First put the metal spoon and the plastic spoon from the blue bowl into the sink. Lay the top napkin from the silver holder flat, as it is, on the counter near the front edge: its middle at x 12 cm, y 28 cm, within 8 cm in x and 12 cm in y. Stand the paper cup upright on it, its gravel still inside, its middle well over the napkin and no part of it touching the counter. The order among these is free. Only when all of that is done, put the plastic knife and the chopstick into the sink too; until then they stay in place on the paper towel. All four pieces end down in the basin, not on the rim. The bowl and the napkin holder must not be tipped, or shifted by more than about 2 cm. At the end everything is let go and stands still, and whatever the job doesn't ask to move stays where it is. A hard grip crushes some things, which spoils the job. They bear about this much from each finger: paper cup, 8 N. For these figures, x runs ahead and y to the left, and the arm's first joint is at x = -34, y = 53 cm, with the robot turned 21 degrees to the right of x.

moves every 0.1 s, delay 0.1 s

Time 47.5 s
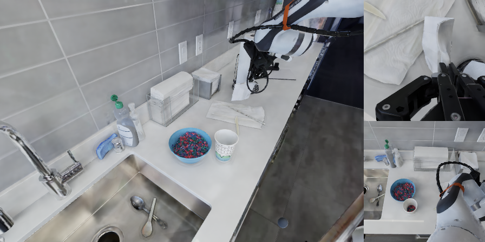C539 R583607453481593530481466592008e610498327

R527499472488528498491
R526498472488529498491
R525497472488529498491
R524497471488529498491
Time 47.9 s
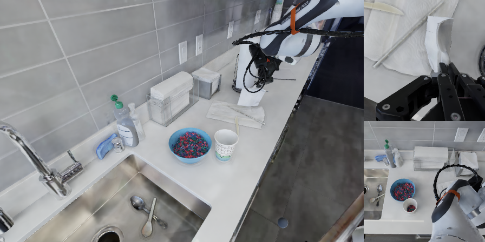C539 R590610443489597523506478597008e610495323

R523497470488528497491
R522496468489528497491
R519496467489528497491
R517496465490527497491
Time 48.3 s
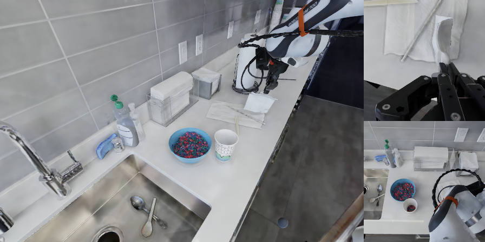C539 R596612432494599513530490595008e612493319

R512495466491524497491
R508493470493521497491
R505492476495518497491
R504490488497513497491
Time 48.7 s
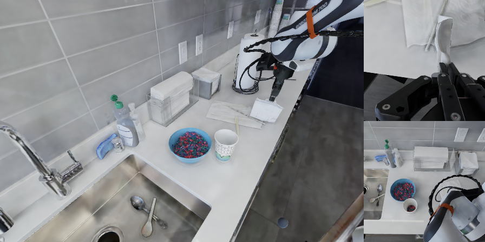C539 R598615420497600504549498587008e614491315

R503489492498509497491
R502489496499508497491
R502489497499507497491
R502488498499506497491
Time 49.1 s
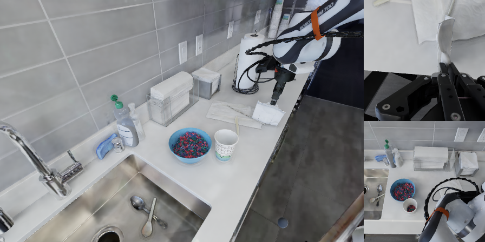C539 R597616414497600501555501583008e616490312

R502488500500506497491
R502488501500506497491
R502488501500506497491
R502488502500506497491
